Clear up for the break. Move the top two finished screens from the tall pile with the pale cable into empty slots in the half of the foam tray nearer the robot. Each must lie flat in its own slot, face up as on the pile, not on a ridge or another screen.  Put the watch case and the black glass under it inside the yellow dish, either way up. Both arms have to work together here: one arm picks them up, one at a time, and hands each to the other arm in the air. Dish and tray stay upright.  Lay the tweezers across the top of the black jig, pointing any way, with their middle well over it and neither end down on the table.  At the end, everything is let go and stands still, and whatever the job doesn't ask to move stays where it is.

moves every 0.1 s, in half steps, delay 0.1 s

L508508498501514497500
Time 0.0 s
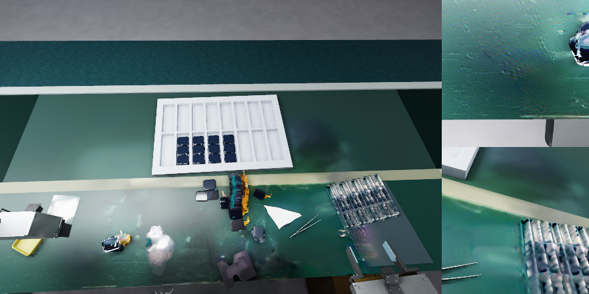C565 R600646250495537593595473516082e615622120 L396646256501600498600499504083e393620214

R497494502 L515516494502526496500
R497494502 L523528489504540495479
R498496501 L531538486504554495479
L535542484506562494488
R498498501 L539546484507566492494
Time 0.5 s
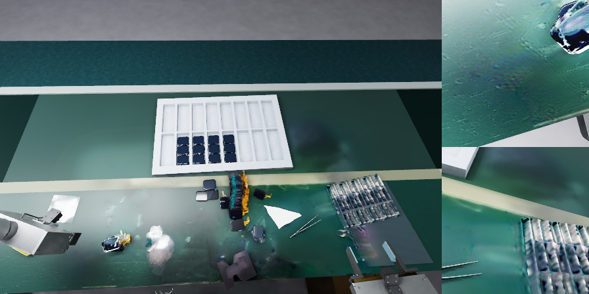C565 R600646250495537593595473516082e615622120 L405653254506600501591495459060e390624209

R498498501 L538546482508568493500e463516464
L538546482509568495500e464514466
L535548484510564497500
L535546484511562496500
L527544487510550497500
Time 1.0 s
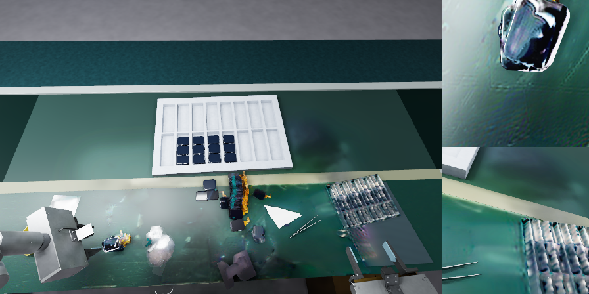C565 R600646250494536593595473516082e615622120 L417666250515599504545497411059e383628200

L520544491506536499500
L513536495504518500500
L503526498503506501500
L500514500
L498504501
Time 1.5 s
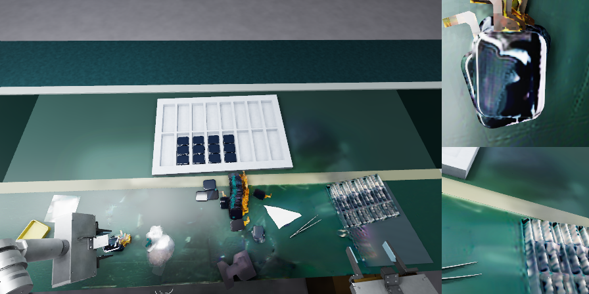C565 R600646250494536593595473516082e615622120 L421674249517598505528500404059e380629196

L497500502
L496500500
L496498500
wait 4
L503506501500500500494
L506514503500500500494
L506520503
L508522502
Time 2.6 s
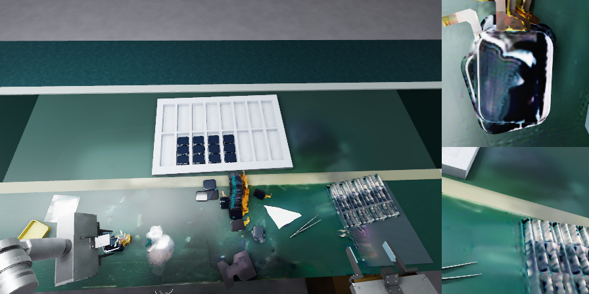C565 R600646250494536593595473516082e615622120 L421677250516598505528500404053e381630195

L508524502
L508524502
L504518500
L502512499
L500510500
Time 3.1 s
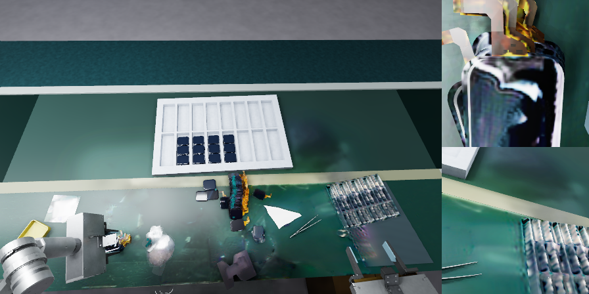C565 R600646250494536593595473516082e615622120 L423682250516598505528500404053e382631194

L500506500
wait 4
L500502500
hold
L500502500500500500495
L500500500500500500495
L500500500500500500494
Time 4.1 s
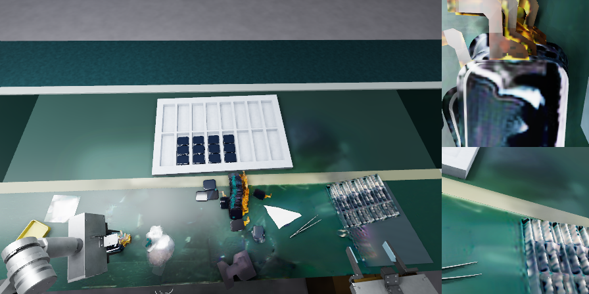C565 R600646250494536593595473516082e615622120 L423683250516599505528500404049e382631194

L501500502500500500494
L500500500500500500494
L500500500500500500494
L500500500500500500494
L500500500500500500494
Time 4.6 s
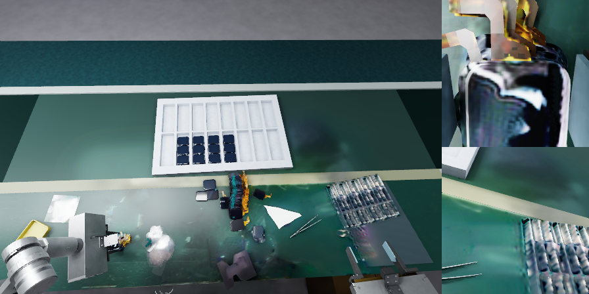C565 R600646250494536593595473516082e615622120 L423683250517598505528500404038e382631194

L500502500500500500494
L500500500500500500494
L500500500498500501495
L500500500500500500507
hold
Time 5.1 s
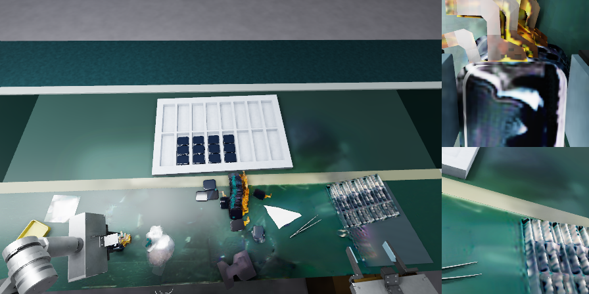C565 R600646250494536593595473516082e615622120 L423683250516599505528500404037e382631194

hold
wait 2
L501490502
L501482502500498500500
L506476510504488502500
L510472517506480503500
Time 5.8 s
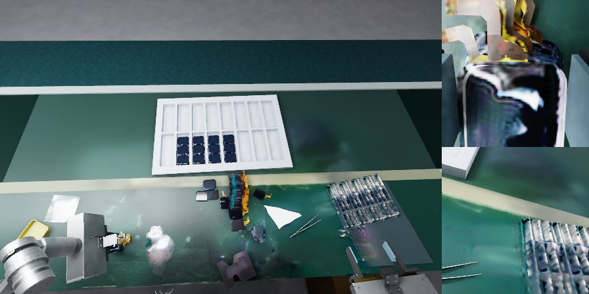C565 R600646250494536593595473516082e615622120 L423680251515599506532501405037e384632195

L521472527511470503500
L527474538515458505500
L533482545519450505500
L539488551525444504500
L544490551529446497500
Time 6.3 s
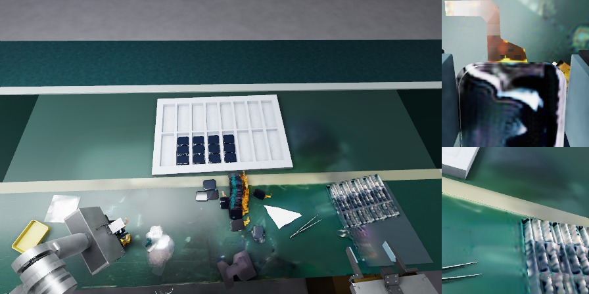C565 R600646250494536593595473516082e615622120 L430674263503596528569518430037e398634195

L545492553529448495500
L546492554531448489500
L549488557535452484500
L548488558536456479500
L549488560538460473500e522504487
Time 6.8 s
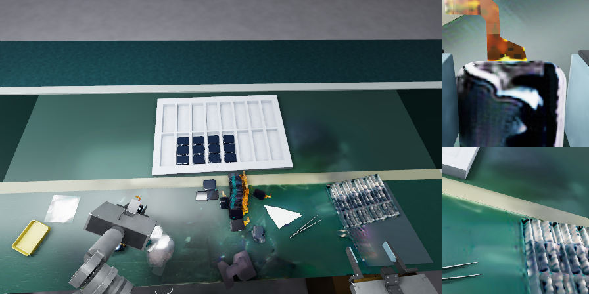C565 R600646250494536593595473516082e615622120 L442670280494582557595522479037e414637191

L544490555535466473500e506500499
L537490552532474475500
L529492538523482480500
L521496527516488484500
L510500513508494491500e486498513
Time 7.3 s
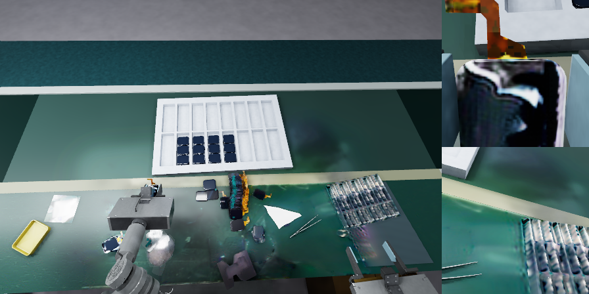C565 R600646250494536593595473516082e615622120 L452667293495565576600501506037e418637189

Le481498516
hold
hold
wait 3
L499504514
L499508526
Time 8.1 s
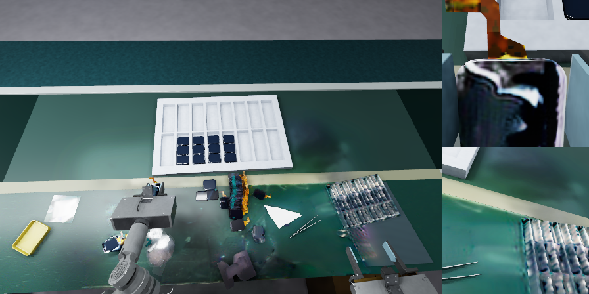C565 R600646250494536593595473516082e615622120 L452668293495565576600500506038e416636192

L498512540
L501516553e488474558
L501518564500498500500e487464570
L496518572
L497520574
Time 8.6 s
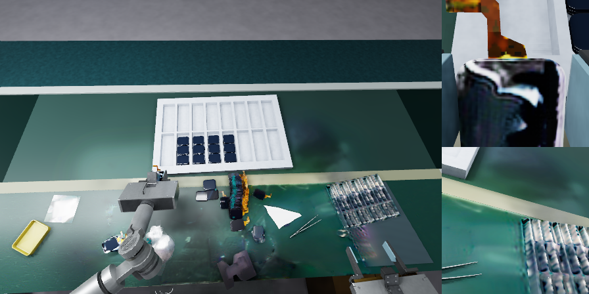C565 R600646250494536593595473516082e615622120 L452674308495565576600500507038e416629204

L498520573
L499518566501498502500e517444564
L499518558e520440562
L497518546
L498518532
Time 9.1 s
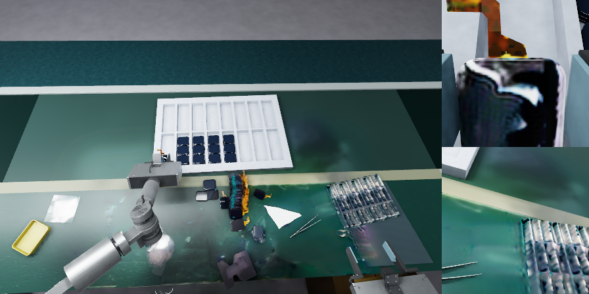C565 R600646250494536593595473516082e615622120 L452680325494565576600500508037e421617218

L498518517
L498516508
L499512503
L499508503
L498504501
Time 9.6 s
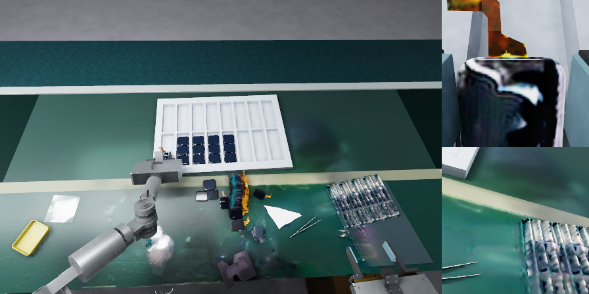C565 R600646250494536593595473516082e615622120 L451685327494565576600500508037e426610223

hold
hold
hold
hold
L500502500
L500506500
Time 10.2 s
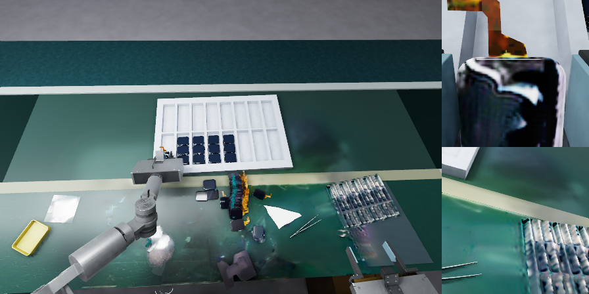C565 R600646250494536593595473516082e615622120 L451684327494565576600500508037e427609223

L500504500498500501514
L501498502500500500509
hold
hold
hold
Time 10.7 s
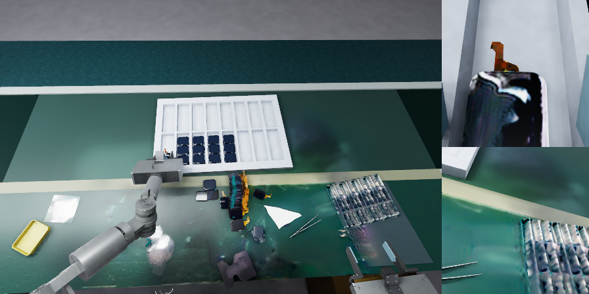C565 R600646250494536593595473516082e615622120 L452684327494565576600500508047e426610223

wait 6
L500492496
L500482488
L493476467493504504500
L486470452488508507500
L474470427480516509500
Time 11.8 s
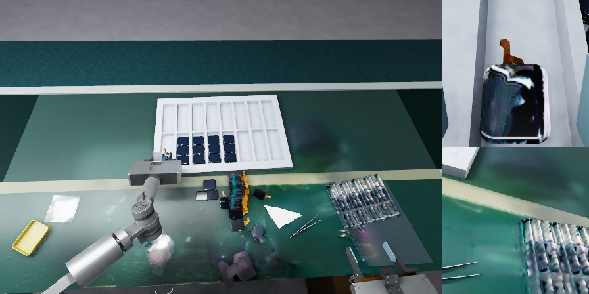C565 R600646250494536593595473516082e615622120 L451678321494568573600504504047e418618217

L466470409472524516500e416532475
L459478397467530519508e413518486
L452484389463538519508
L448492387462542518506
L444496387459546517500
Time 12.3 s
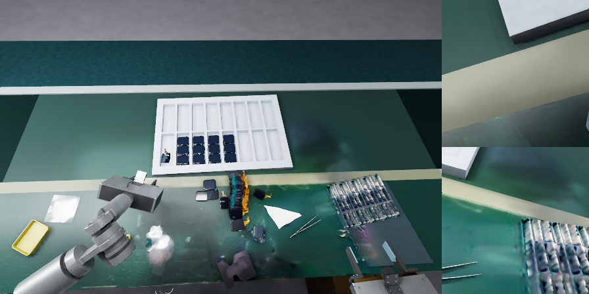C565 R600646250494536593595473516082e615622120 L439673292500588547593517468057e398623212

L444498387458548515500
L445494389460550514500e452492493
L448494391463550512500e461496488
L455494394466548508500
L462502418474538506500
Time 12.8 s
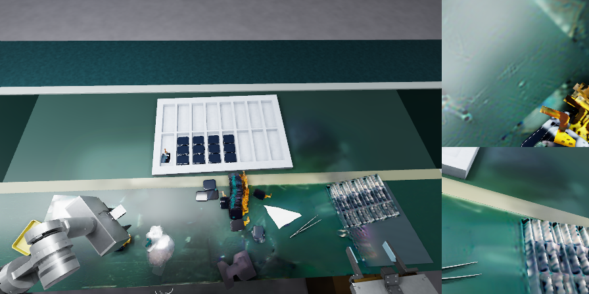C565 R600646250494536593595473516082e615622120 L424673260501600509564506424058e383621210

L472510440481528504500
L483516463488516503500
L494518485496506500500e504512486
L497510495e507512489
hold
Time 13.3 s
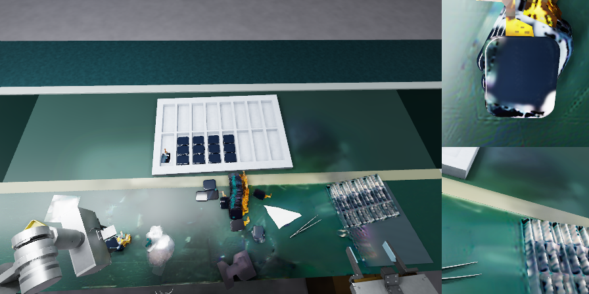C565 R600646250494536593595473516082e615622120 L420676251500600499553499415058e378621208

hold
hold
L499506498500502500495
L497512495500502500495
L494518494
L493522492
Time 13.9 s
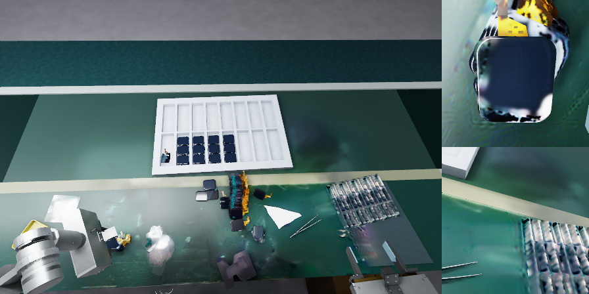C565 R600646250494536593595473516082e615622120 L420678250501600499552499415054e378622206

L493522492
L494522494
L495518496e506512487
L498514497e509512488
L501508497
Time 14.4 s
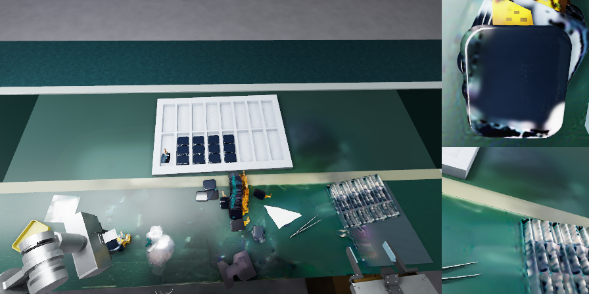C565 R600646250494536593595473516082e615622120 L418683249500600499552499415053e377624203

L499504498
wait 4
L500502500
L500504500
L500504500500500500495
L500502500500500500495
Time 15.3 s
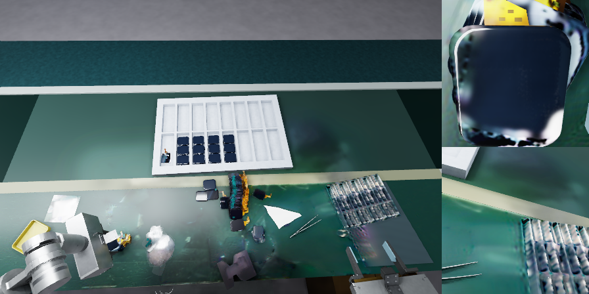C565 R600646250494536593595473516082e615622120 L418684249500600499552499415051e378625203

L500500500500500500494
L500500500500500500494
L500500500500500500494
L500500500500500500494
L500500500500500500494
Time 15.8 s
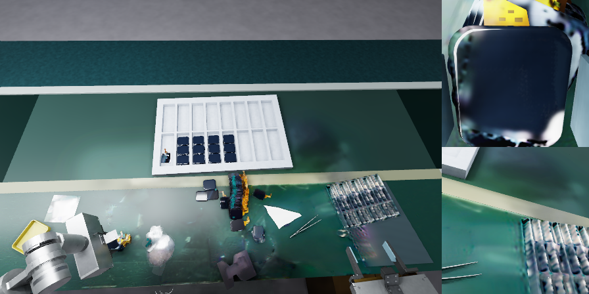C565 R600646250494536593595473516082e615622120 L418684249500600499552499415041e378625203

L500500500500500500494
L500500500500500500494
L500500500500500500495
L500500500500500500495
L500500500500500500507
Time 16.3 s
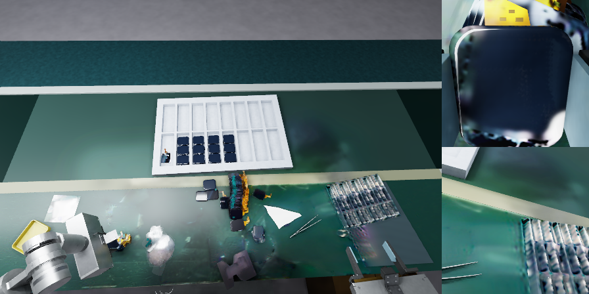C565 R600646250494536593595473516082e615622120 L418684249500600499552499415037e378625203

hold
hold
hold
L500490500
L503480501
L517474502500490500500
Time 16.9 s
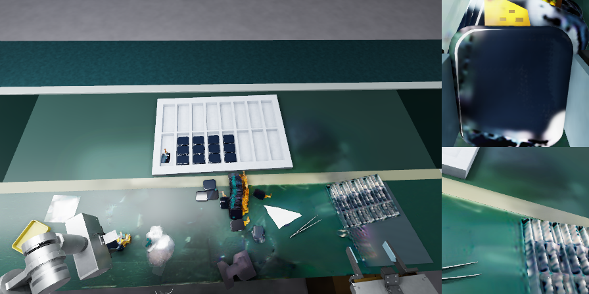C565 R600646250494536593595473516082e615622120 L418683248500600499552499414037e380625203

L533470501501480502500
L561474502502466499500
L583480503502452499500
L600488502502442499500
L614494501501436497500
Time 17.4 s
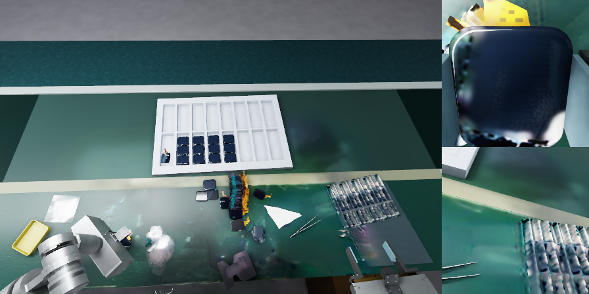C565 R600646250494536593595473516082e615622120 L436676249499600501581501442038e397627206

L618496501501436497500
L618498501502436496500
L617498499502436496500
L616496497501434497500
L614496496500434496500
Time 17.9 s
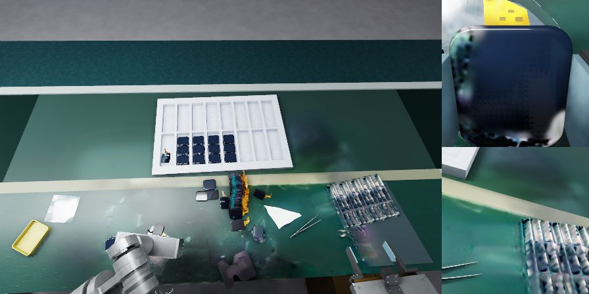C565 R600646250494536593595473516082e615622120 L467676250500600502600500504038e424626206

L610496498501436495500e542458536
L594504499500446496500
L572512504501454497500
L550528506502466499500
L528540504503480501500
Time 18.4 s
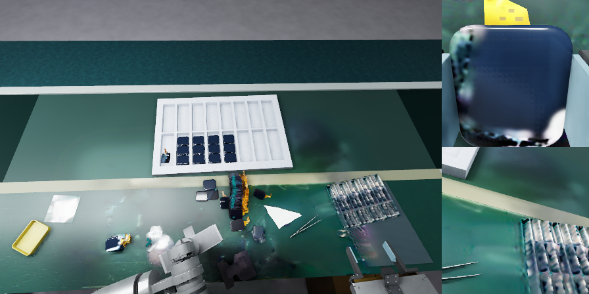C565 R600646250494536593595473516082e615622120 L491680249504600503585495552038e435617213

L513542502501490502500
L501544502
L498534501
L497524499
L500514500
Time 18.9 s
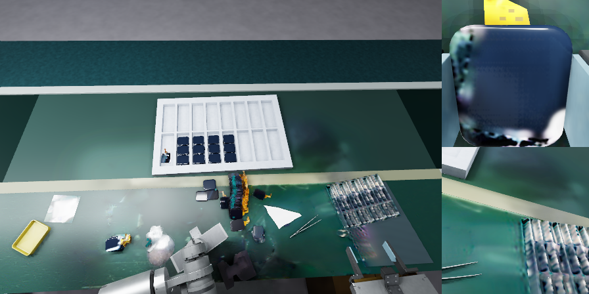C565 R600646250494536593595473516082e615622120 L493689249504600504583495556038e436615215

L500508500
L500504500500500500514
L500502500500500500510
hold
hold
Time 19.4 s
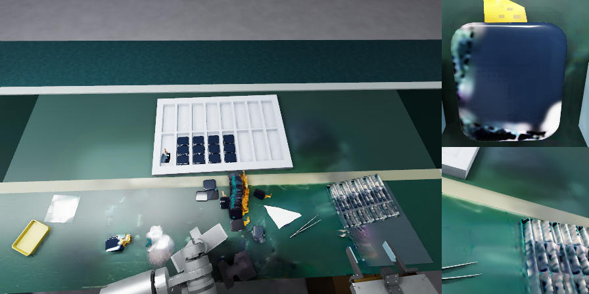C565 R600646250494536593595473516082e616622121 L493691249504600504583495556048e436615215

hold
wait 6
R480504505493494508500 L500490500
R460508507485490518500 L500482500
R433510511477482527500 L500472500
R411514515469478534500e612510617 L498462501501500497500
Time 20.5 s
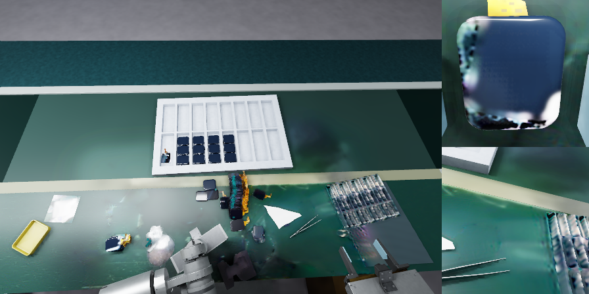C565 R591649251482546587596490525082e625623132 L493687249503600503583495555048e433616214

R396514516465476532486e608506654 L488456503500506488500e470526488
R385516516463474531486 L473452502501510481500e449540481
R384514515465478523484 L455454498501512467500
R385512514466482513487 L439454503504518456500
R379512508469484502495 L420456502507522448512
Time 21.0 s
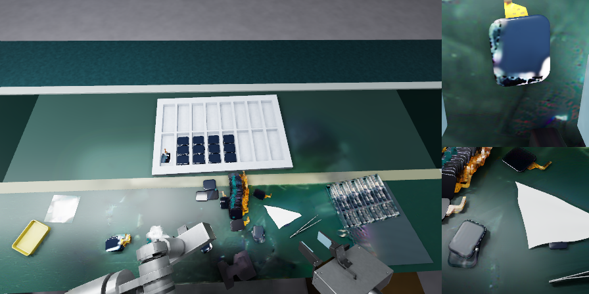C565 R560655254453565559588528540059e636627170 L484673250529596504585472545048e415624209

R377514504473484493500 L410454501508522442512e351540439
R374518499478484485500e369526613 L401454500510518441500e361528424
R376520498482486478500e351514598 L401454497511516440500
R374524490485486474500 L400456496513514444500
R379528487489484469500 L401454497515510443500
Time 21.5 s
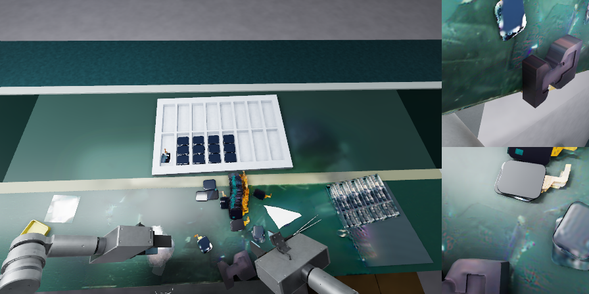C565 R528663253461585536587521545058e606632200 L460659248579562501560423522060e380630194

R382536483493484472500 L403456501517506442500
R383540482496486472500 L407456503519502441500
R399544485498490476500 L420460502517500446500
R412546489500492484500 L430464504517498453500
R439546491498494489500 L446472503511498463500
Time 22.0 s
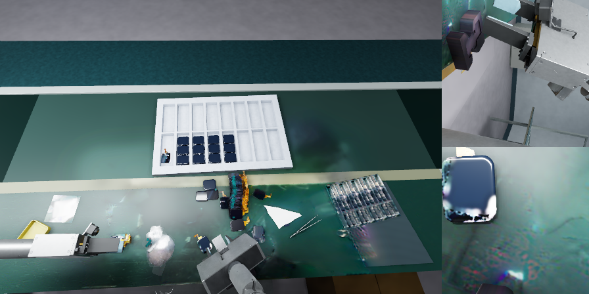C565 R500676248479594528584502554058e575625210 L437647248599512504512401504060e368628184

R459542496499496494500 L462480506507498473500
R479534500e485484514 L483490503505498488500
R493524504e500486521 L498496504
R502512508
hold
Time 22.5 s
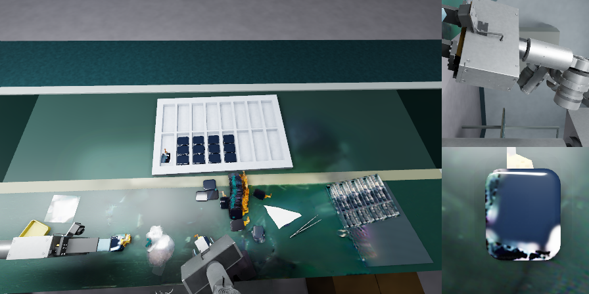C565 R493683248481594528583501556058e568621212 L433644249600500505500400500060e369628185

hold
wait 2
R498506504500500500495
R495512507500500500495
R493516511502500499495
R490520515e491484517
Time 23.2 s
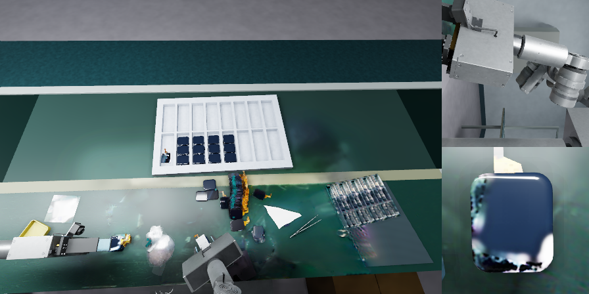C565 R493686250481594528584500555052e568621212 L433644249600500505500400500060e369628185

R491522512e492482518
R495522515
R496518509
R498512504
R497508499
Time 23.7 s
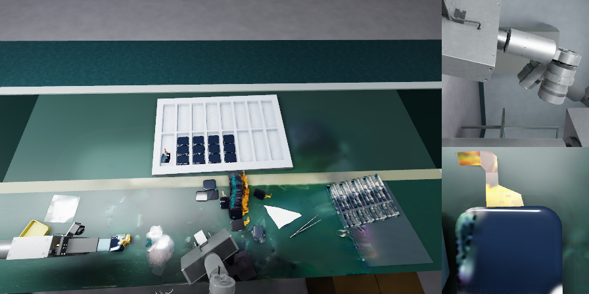C565 R492691253481594528583500556051e566618214 L433644249600500505500400500060e369628185

R498506501e502488515
R498504501500500500495e502488515
R500500500500500500495
R500500500500500500494
R503496505502502499494
